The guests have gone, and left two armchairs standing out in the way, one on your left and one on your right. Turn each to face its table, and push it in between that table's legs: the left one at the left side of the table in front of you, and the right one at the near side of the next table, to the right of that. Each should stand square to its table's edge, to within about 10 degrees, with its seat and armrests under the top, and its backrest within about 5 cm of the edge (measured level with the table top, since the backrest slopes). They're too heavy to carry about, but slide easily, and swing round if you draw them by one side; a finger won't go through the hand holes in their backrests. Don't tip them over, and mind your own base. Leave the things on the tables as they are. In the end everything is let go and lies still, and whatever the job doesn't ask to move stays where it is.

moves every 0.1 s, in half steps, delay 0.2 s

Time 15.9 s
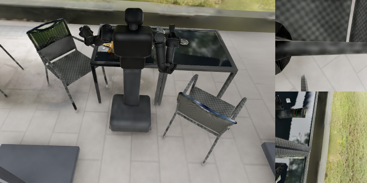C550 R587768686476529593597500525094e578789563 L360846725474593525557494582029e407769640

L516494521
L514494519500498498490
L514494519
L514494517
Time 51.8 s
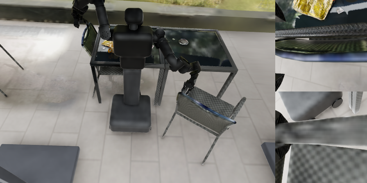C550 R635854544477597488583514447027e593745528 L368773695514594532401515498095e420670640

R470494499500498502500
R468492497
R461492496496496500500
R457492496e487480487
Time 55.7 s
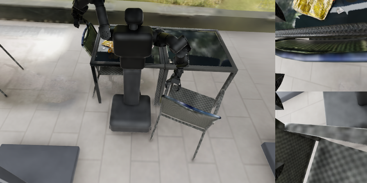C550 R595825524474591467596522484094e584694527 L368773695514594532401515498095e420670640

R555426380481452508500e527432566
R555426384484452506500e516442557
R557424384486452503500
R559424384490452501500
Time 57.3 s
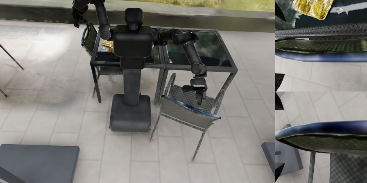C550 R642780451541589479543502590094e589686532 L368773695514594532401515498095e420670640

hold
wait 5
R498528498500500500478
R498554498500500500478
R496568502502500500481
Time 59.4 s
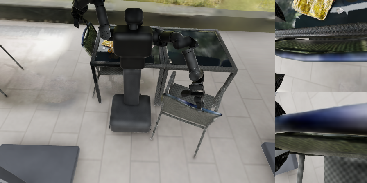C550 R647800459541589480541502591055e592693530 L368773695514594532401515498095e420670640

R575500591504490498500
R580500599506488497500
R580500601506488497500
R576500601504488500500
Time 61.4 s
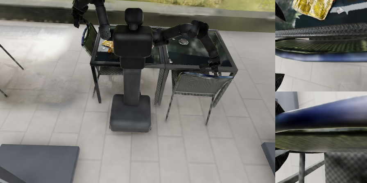C550 R702800553544590498512496599055e617685560 L368773695514594532401515498095e420670640

R515500613506492501500e513512511
R510498603506494499500
R508498598506494499500
R504500586506494499500
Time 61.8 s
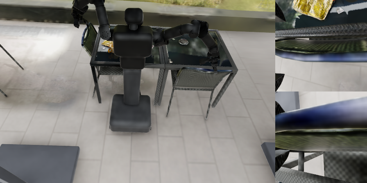C550 R705800574543590502508495600055e619686563 L368773695514594532401515498095e420670640

R503500574506496499500
R500500562
R498500559
R497500549504496502500
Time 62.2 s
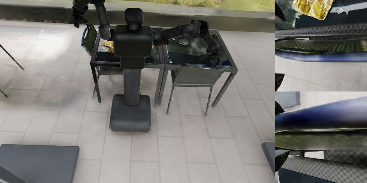C550 R706800587544590504505493600055e621688566 L368773695514594532401515498095e420670640

R498500540
R499498526
R498498518506496499500
R498498518506498499500
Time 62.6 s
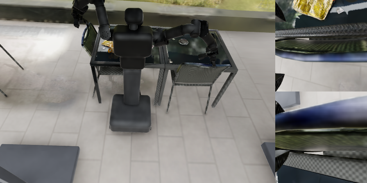C550 R706800590543590503505494600055e622688567 L368773695514594532401515498095e420670640

R498498518
R498498518
R498498518
R498498518
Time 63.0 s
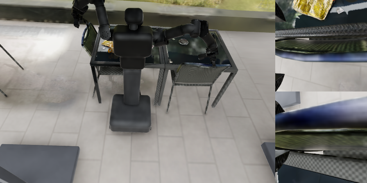C550 R706800590543590504504494600055e622688567 L368773695514594532401515498095e420670640

R498498518
R498498518
R498498518
R498498518
R498498518
R498498518
R498498518
R498498518
R500500502504498502539
R501500486504498502539
R500484482502500500530
R495466488500502500513
R494440499
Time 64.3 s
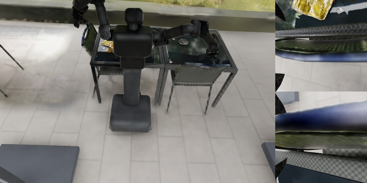C550 R706800590542590507503491600086e621687567 L368773695514594532401515498095e420670640

R490426503
R490420501
R490424501
R490436501
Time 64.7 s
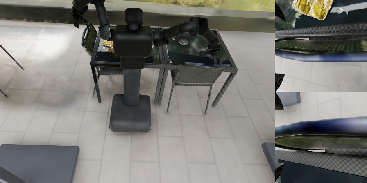C550 R704788588542590506504491600094e617681565 L368773695514594532401515498095e420670640

R494444501e477480486
R494460503e483488488
R498468504
R498484502
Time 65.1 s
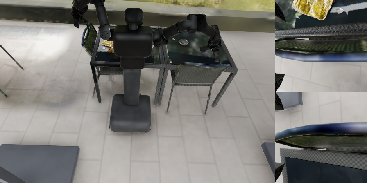C550 R702776588542590506504491600094e612676563 L368773695514594532401515498095e420670640

R502492502
hold
hold
hold
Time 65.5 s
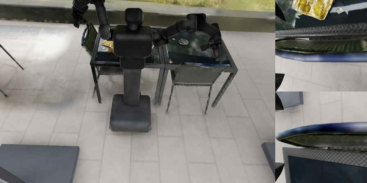C550 R702773588543590506504491600094e610675562 L368773695514594532401515498095e420670640

hold
hold
hold
hold
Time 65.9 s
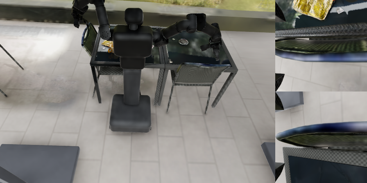C550 R702773588543590506504491600094e610675562 L368773695514594532401515498095e420670640

hold
hold
hold
hold
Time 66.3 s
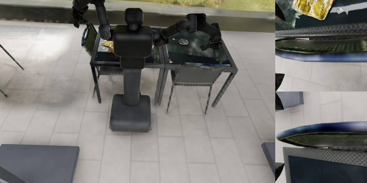C550 R702773588543590506504491600094e610675562 L368773695514594532401515498095e420670640

hold
hold
hold
hold
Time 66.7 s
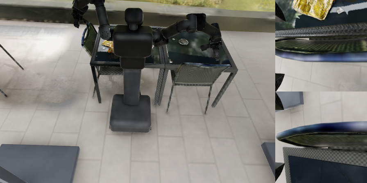C550 R702773588543590506504491600094e610675562 L368773695514594532401515498095e420670640

done
